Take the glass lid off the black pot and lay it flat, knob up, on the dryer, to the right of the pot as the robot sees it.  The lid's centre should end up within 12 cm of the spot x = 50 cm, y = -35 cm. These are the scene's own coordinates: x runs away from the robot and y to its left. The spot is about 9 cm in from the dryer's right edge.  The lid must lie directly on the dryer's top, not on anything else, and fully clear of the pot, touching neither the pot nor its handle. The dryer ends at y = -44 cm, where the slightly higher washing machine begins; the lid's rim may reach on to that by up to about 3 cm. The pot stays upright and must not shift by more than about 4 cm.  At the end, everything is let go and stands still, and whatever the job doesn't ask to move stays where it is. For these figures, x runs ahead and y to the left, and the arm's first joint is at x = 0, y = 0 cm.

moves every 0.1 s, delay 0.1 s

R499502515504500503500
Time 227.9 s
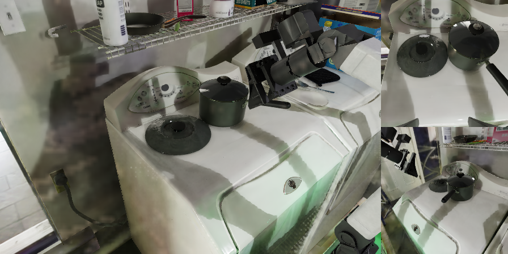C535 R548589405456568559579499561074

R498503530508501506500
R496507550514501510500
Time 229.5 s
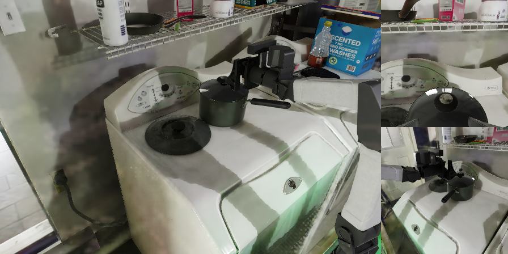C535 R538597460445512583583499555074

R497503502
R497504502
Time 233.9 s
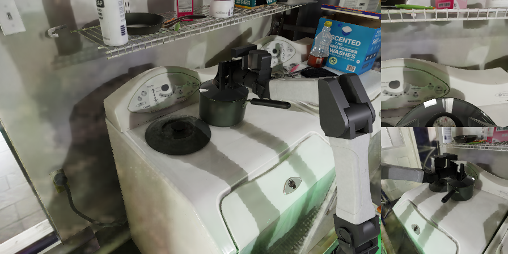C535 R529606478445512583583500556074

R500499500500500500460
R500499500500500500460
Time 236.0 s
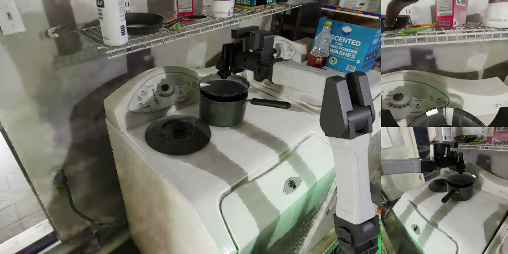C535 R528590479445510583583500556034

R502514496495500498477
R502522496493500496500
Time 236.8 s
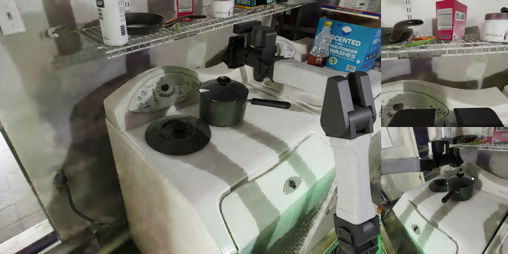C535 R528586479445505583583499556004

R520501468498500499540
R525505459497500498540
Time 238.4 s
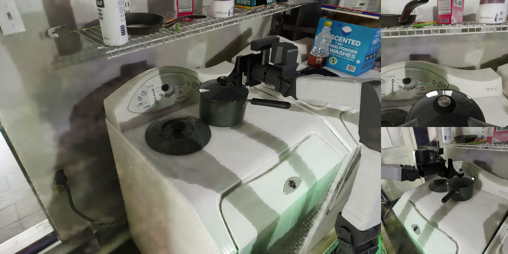C535 R540595460445511582583501556074

hold
hold
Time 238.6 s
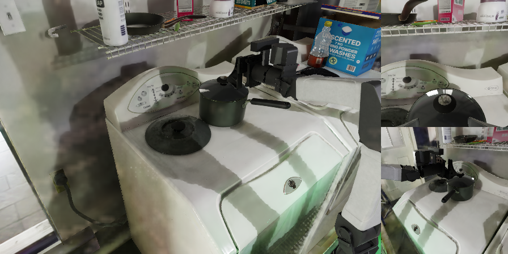C535 R540595460444512582583501556074

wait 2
R494501510
R488502519
R481504529501501499500
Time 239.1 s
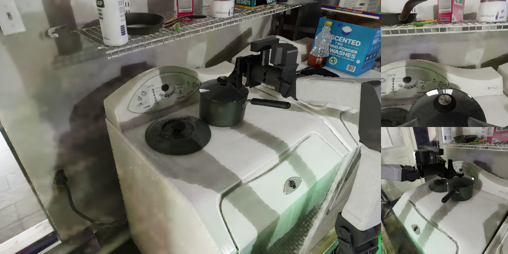C535 R539595460444511582583501556074

R476508538
R476517538
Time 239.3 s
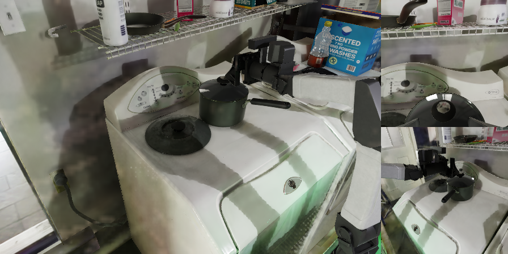C535 R537594465444510582583500556074

R476522535
R480525529
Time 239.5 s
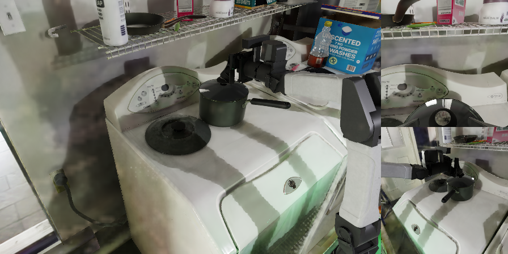C535 R535595469444510582583500556074

R484525524
R489521518
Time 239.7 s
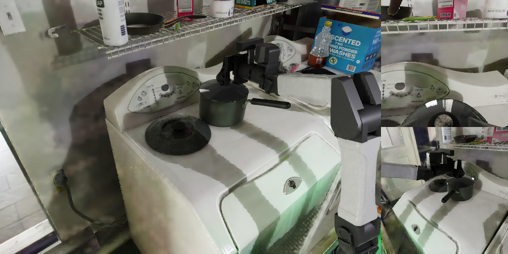C535 R532599473444512582583500556074

R491516514
R493509511
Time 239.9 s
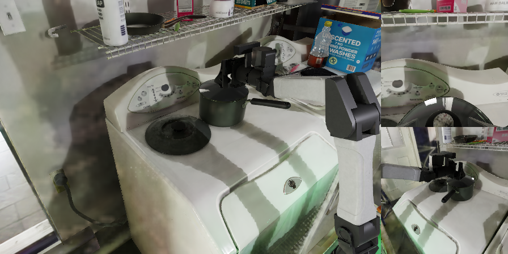C535 R530604475444513582583500556074

R494505509
R494504507
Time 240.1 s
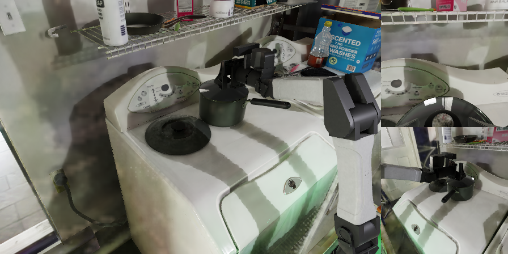C535 R530604476444512582583500556074

R494506507
R494507506
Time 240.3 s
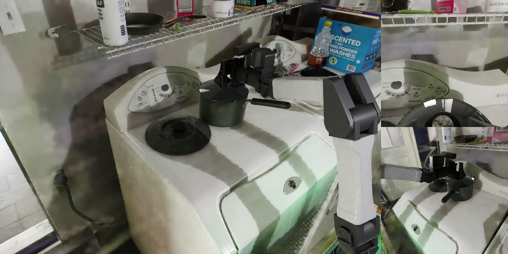C535 R530604476444511582583500556074

R495507505
R497505504
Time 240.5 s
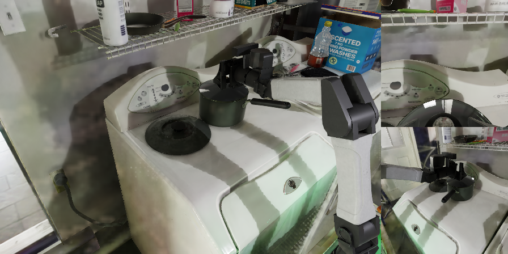C535 R529605477445511583583500556074

R500501502
R501498501
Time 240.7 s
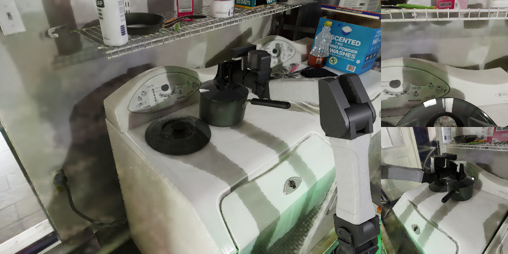C535 R528606477445512583583500555074

R501498500
R501498500
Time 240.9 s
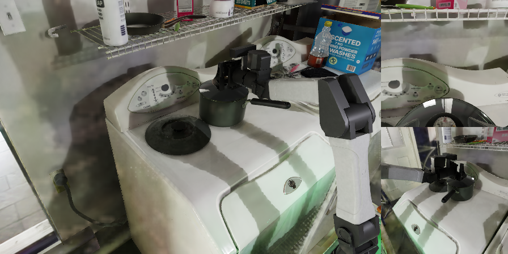C535 R528606477445512583584500555074

hold
hold
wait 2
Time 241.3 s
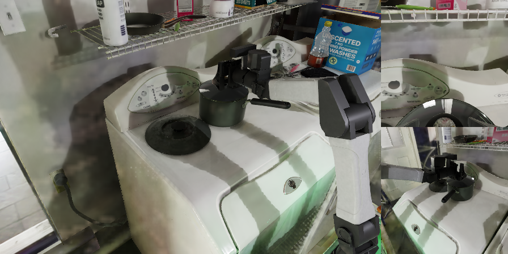C535 R528606478445512583584500555074

hold
R501500500500500500460
R501500500500500500460
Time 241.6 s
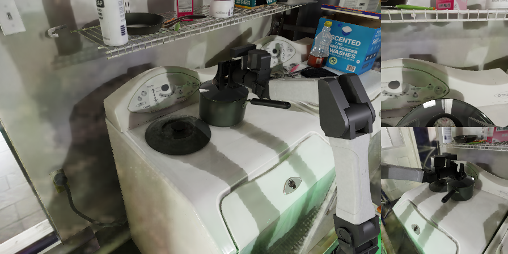C535 R528606478445512583584500555067

R500500499500499500460
R500500499500499500460
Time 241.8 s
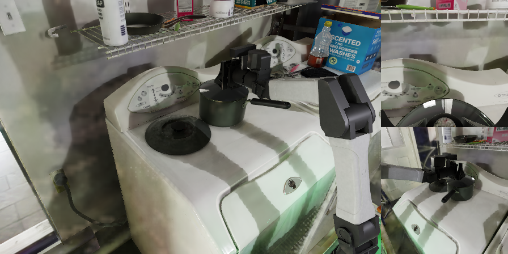C535 R528606478445512583584499555051

R499500499500499500460
R499500499500500500460
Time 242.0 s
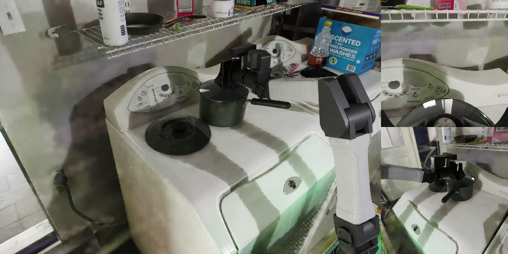C535 R528606478445512583584499555051

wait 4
R501490500
R501481500
R500469500
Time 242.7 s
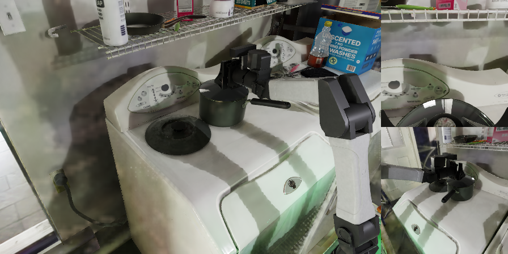C535 R528606477445512583584499555051

R500458500
R500451500503500502490
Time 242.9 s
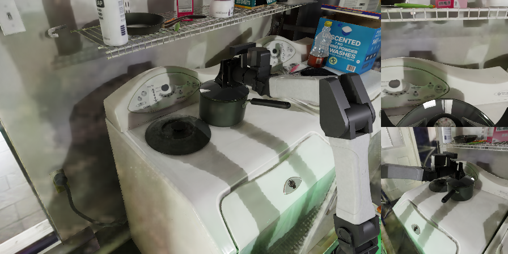C535 R529605477446516582583500555051

R500448501505500502490
R499457501506500503490
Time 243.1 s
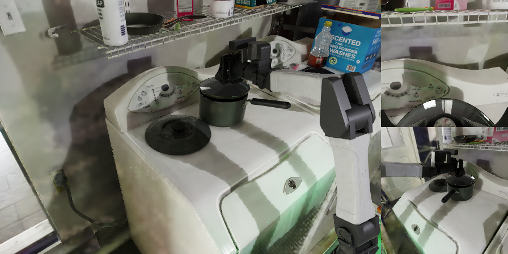C535 R529601477446517582583500555051

R499467500505500503490
R500475500505500502490
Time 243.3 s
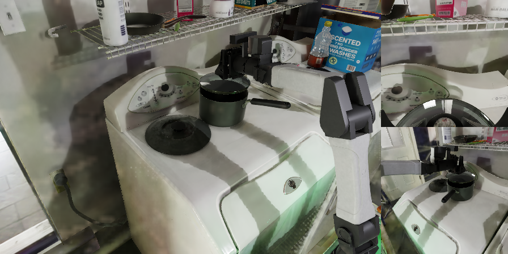C535 R528597477446517582583500555051

R500477500505500502490
R499473501507500503490
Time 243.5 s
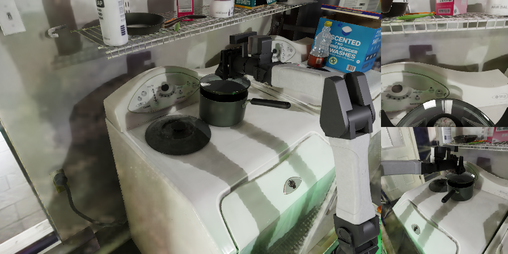C535 R529598477446519582583500555051

R499470502508500504490
R499471503508500504490
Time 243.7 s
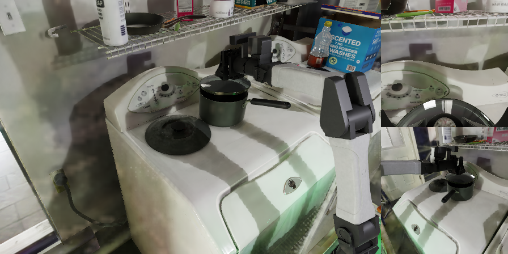C535 R529598477446519582583501555051

R499472502507500504490
R499478501506500503490
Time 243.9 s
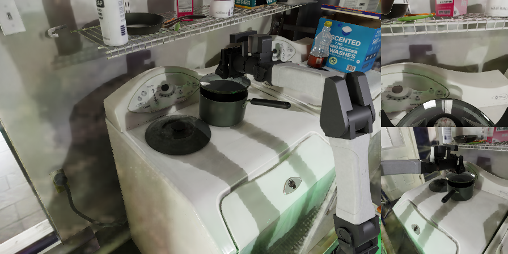C535 R529596477446517582583500555051

R499485500505500502490
R500491499503500501490
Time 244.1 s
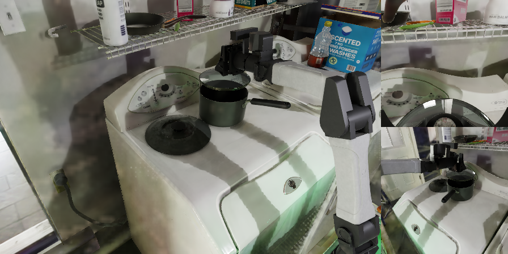C535 R528593478446514583583500555051

R501495499
R501497498
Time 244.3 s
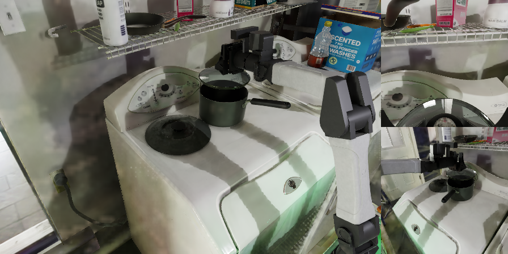C535 R528592478445513583583500555051

R501498498
R501498498
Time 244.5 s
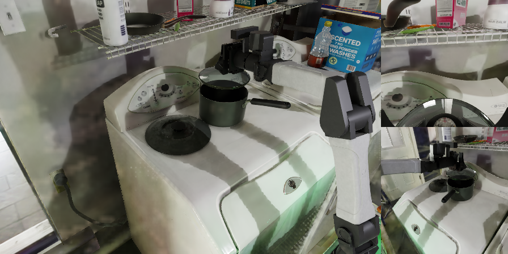C535 R528592478445512583583499555051

R501498498
R501498498
R501499498
hold
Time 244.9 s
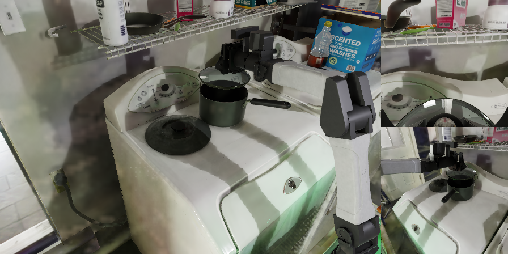C535 R528591478445512583583499555051

hold
R500504500
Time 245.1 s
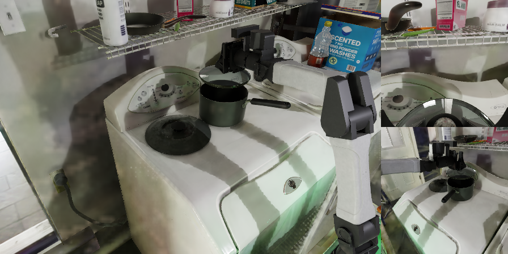C535 R528590478445511583584499555051

R500506500
R500506500
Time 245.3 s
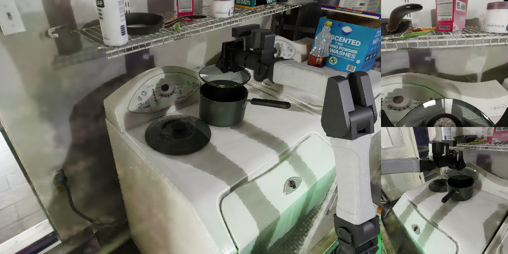C535 R528590478445511583583499555051

R500506500
R500506500
R500505500
R500504501
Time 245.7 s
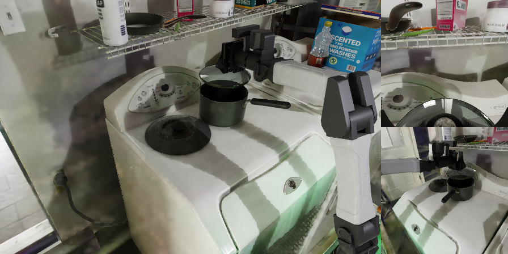C535 R528591478445511583583499555051

R500502501
hold
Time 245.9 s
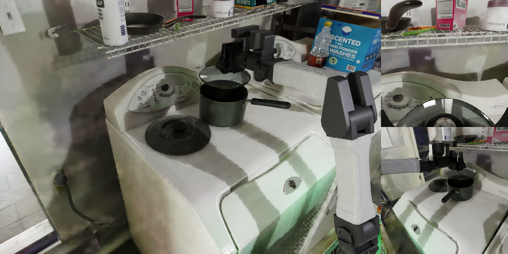C535 R528591478445512583583499555051

R500502500
R513502503
R526503506
R543503509499498500490
R560500513
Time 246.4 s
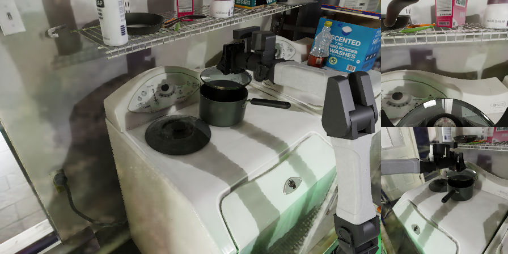C535 R531593478445513582583500556051

R568494514
R568491511503497501490
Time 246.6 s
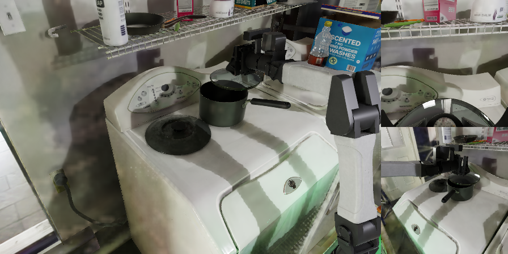C535 R539595481446515583584501555051

R561490508503494501490
R555492506503492501490
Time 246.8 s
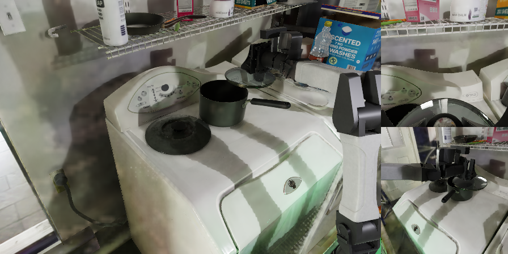C535 R557595486449514585586501552051

R552496506502491501490
R552499509502491501490
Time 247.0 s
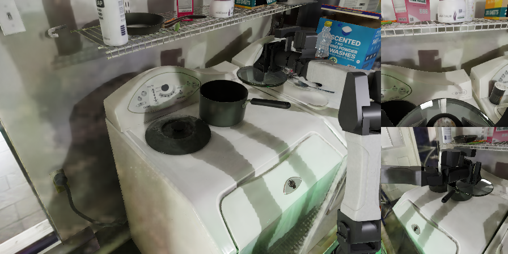C535 R568594487448514584585501552051

R540519509502491501490
R529542510501492500490
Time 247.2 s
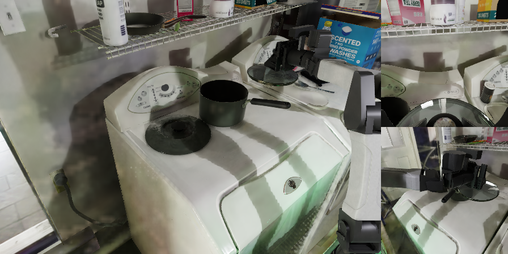C535 R578592488447511584585501553051

R510568508499492500490
R496586506496493500490
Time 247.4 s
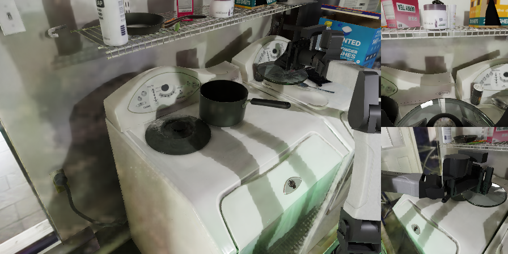C535 R586594489447508584585498553051

R489588504495493501490
R490578503497495501490
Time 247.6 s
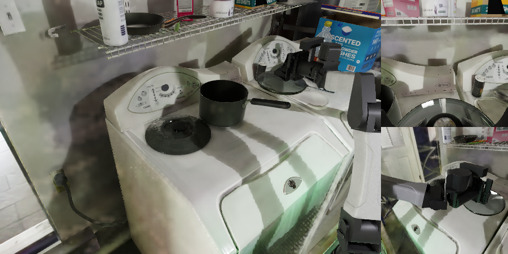C535 R586606489445510583583500555051

R492559504500496501490
R494545505503497500490
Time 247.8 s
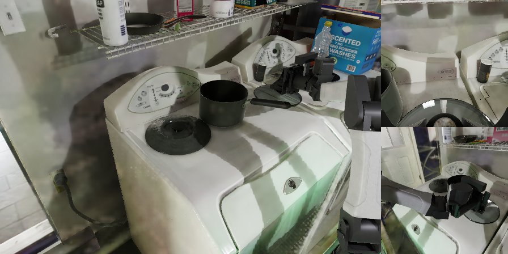C535 R585619489444514582583503556051

R494535505504497500490
R494534504503497500490
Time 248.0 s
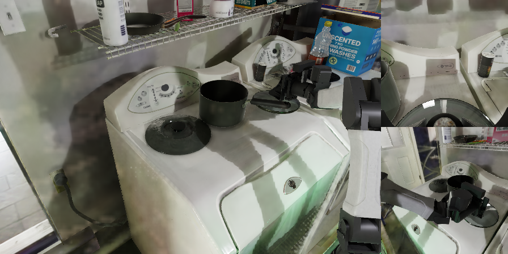C535 R585624489444513582583502556051

R494533502501497500490
R494534501500497501490
